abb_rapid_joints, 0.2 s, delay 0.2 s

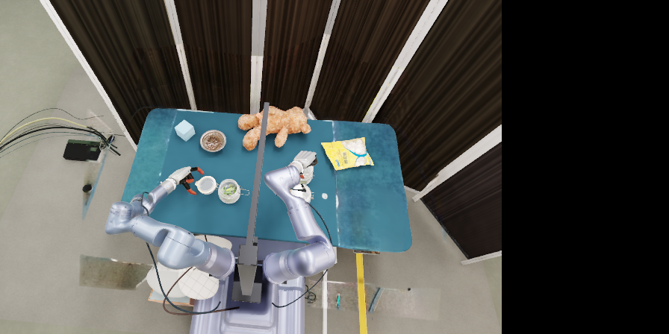R joints 118 -90 -27 -82 67 52 -56, 483 -234 113, -1 2 -100, 99 -15 -2, 89, tips -47 72 134, -55 149 140, -55 70 80, -68 75 69, -80 72 53. L joints -23 -79 -20 -63 116 37 -63, 385 268 56, -15 -81 -57, 99 -17 -2, 99, tips 14 65 137, 30 158 139, 27 75 86, 41 74 67, 63 71 73. Camera -177 -11 1370, 46 2 -89, 8 -100 1
T_ROB_R: MoveAbsJ [117.7,-90.0,-27.2,-81.7,66.6,52.4,-55.6], vmax, fine, tool0;
T_ROB_R: g_MoveTo 89.1;
T_ROB_R: Set_thumb [-46.6,71.8,134.0];
T_ROB_R: Set_index [-55.5,148.5,140.5];
T_ROB_R: Set_middle [-55.0,70.0,80.4];
T_ROB_R: Set_ring [-67.8,74.9,68.6];
T_ROB_R: Set_little [-79.8,72.0,53.1];
T_ROB_L: MoveAbsJ [-22.9,-79.4,-19.9,-63.0,116.4,37.3,-63.3], vmax, fine, tool0;
T_ROB_L: g_MoveTo 98.9;
T_ROB_L: Set_thumb [14.3,65.4,136.9];
T_ROB_L: Set_index [29.6,158.1,139.0];
T_ROB_L: Set_middle [27.1,74.6,86.3];
T_ROB_L: Set_ring [40.6,74.2,66.8];
T_ROB_L: Set_little [63.1,70.7,73.3];

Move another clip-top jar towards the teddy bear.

T_ROB_R: MoveAbsJ [117.8,-88.0,-29.8,-91.4,40.0,53.4,-41.5], vmax, fine, tool0;
T_ROB_R: g_MoveTo 65.4;
T_ROB_L: g_MoveTo 105.0;
T_ROB_L: Set_thumb [14.2,66.2,136.7];
T_ROB_L: Set_index [29.7,157.3,139.2];
